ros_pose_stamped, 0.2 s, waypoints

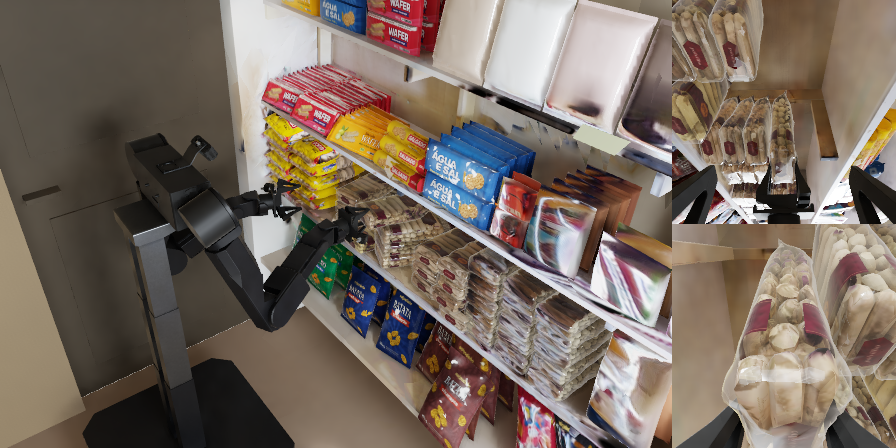R 685 -127 206, 100 4 -1, -1 0 -100, 50. L 566 100 208, 93 -36 0, -1 -1 100, 89. Base. Camera -366 -1431 1321, 48 67 -56, 81 -58 0
right_pose: {position: {x: 0.6855, y: -0.1269, z: 0.2058}, orientation: {x: -0.514, y: 0.490, z: -0.488, w: 0.508}}
right_gripper: {position: 0.0496}
left_pose: {position: {x: 0.5658, y: 0.0998, z: 0.2083}, orientation: {x: 0.585, y: 0.395, z: 0.404, w: 0.582}}
left_gripper: {position: 0.0889}
base: {forward: 0.0000, left: 0.0000, turn_left: 0.000}

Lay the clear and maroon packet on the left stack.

right_pose: {position: {x: 0.6781, y: -0.1163, z: 0.2079}, orientation: {x: -0.534, y: 0.467, z: -0.462, w: 0.532}}
right_gripper: {position: 0.0441}
left_pose: {position: {x: 0.5750, y: 0.0803, z: 0.2070}, orientation: {x: 0.582, y: 0.402, z: 0.411, w: 0.575}}
left_gripper: {position: 0.0888}
